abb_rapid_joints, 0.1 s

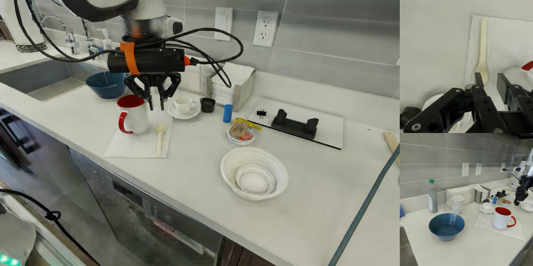R joints 0 -17 -16 -154 2 142 -53, 407 -98 138, 9 8 -99, -60 80 1, 25. Camera 70 -431 411, 67 40 -62, 51 -86 1
MoveAbsJ [-0.3,-16.5,-16.1,-153.5,1.8,141.9,-53.2], vmax, fine, tool0;
g_MoveTo 24.5;

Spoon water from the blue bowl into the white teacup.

MoveAbsJ [-1.1,-18.0,-15.5,-150.7,-0.2,137.1,-51.4], vmax, fine, tool0;
g_MoveTo 25.0;
